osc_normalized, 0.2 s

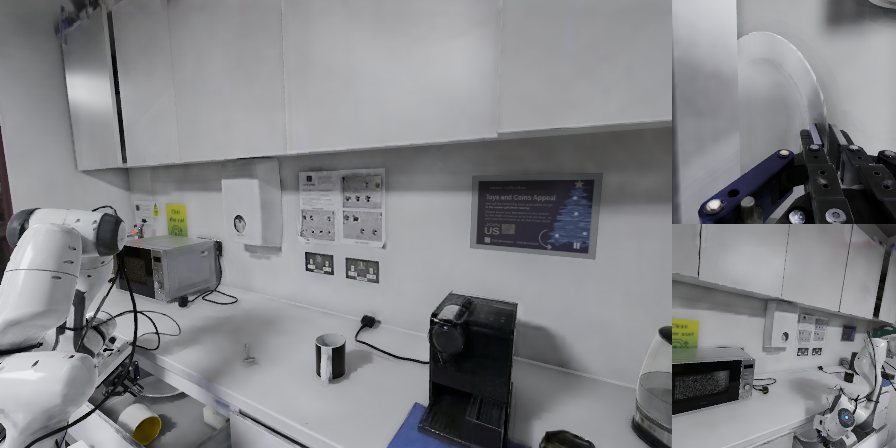R 338 380 -143, 52 -24 -82, -85 -3 -53, 11. Camera -100 -776 551, 80 58 -13, 58 -81 -2

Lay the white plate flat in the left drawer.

[0.001, 0.001, 0.003, 0.000, 0.000, 0.000, 0.99]
